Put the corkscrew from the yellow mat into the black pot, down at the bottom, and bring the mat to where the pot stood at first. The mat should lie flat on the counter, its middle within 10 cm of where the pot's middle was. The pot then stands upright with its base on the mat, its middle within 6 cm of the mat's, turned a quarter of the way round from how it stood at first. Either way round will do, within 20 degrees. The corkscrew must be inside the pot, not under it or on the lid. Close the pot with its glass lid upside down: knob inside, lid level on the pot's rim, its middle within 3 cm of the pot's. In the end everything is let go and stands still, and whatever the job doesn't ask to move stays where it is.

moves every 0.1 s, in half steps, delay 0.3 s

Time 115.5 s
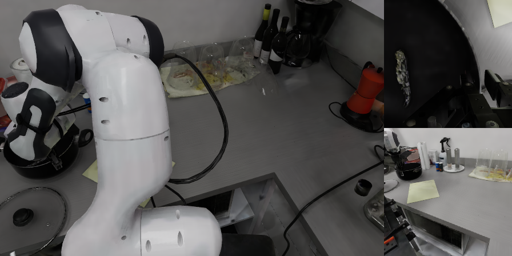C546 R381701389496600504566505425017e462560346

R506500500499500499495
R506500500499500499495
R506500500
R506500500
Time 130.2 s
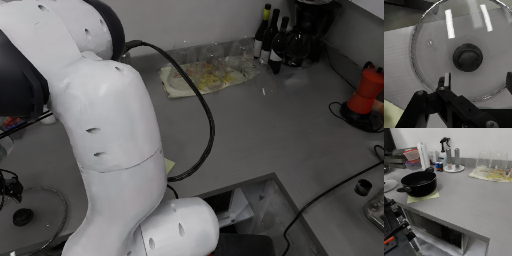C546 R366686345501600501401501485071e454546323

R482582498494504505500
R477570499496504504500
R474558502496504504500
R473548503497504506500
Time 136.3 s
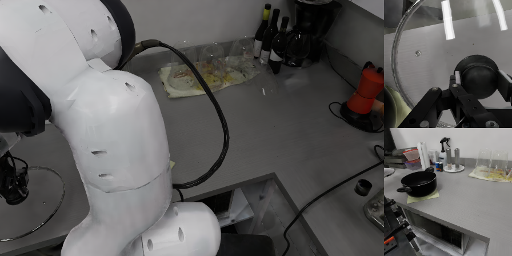C546 R377676349502600496401501484047e460540311

R541474565508496506490
R540474569510496507490
R541472574511496509490
R552472580511494509490
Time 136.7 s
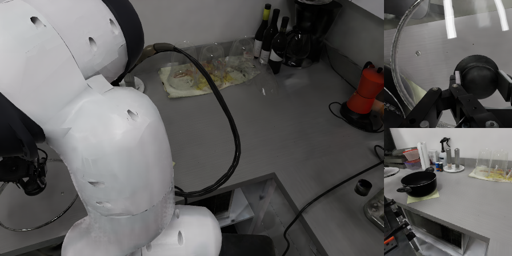C546 R389676354503600495402502482047e463538304

R536472571512496508490
R540472575512496508490
R541474577512496508490
R552474583512494508490
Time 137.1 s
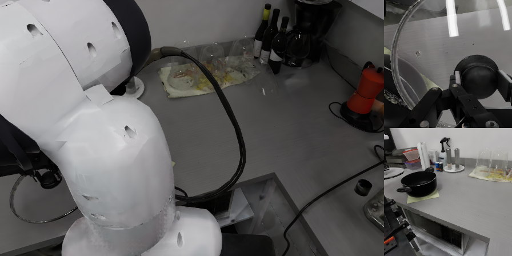C546 R397675359503600494402502480047e464537301

R537474575512496508490
R541476577512496508490
R545476578512496508490
R556476584512494508490
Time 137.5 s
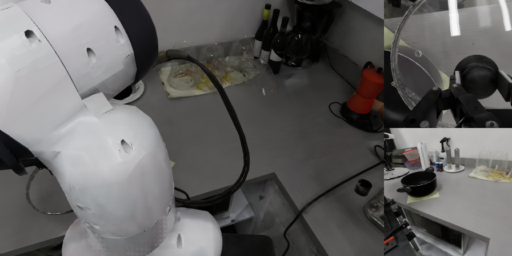C546 R407675366504600495402502478047e466537300

R540476575512496508490
R544476577512496508490
R547476580512496508490
R558476586512494508490
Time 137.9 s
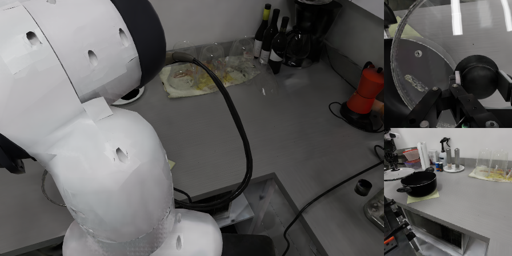C546 R415675371503600495403502476047e467537299

R544476577514496506490
R548476578513496505490
R552476580513496505490
R563478589513494505490
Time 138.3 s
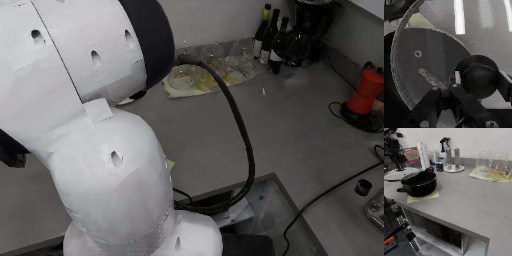C546 R424675377502600494403501474047e469537300

R549478580513496505490
R554478584514494503490
R555478588513494502490
R563480594513492502490
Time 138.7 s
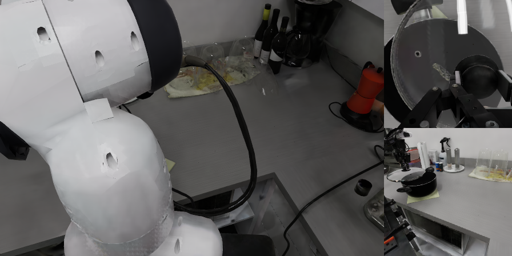C546 R434675383501600494404499473047e470537302

R549480588513494502490
R546492588511494500490
R538504585511494500490
R532510582511494500490
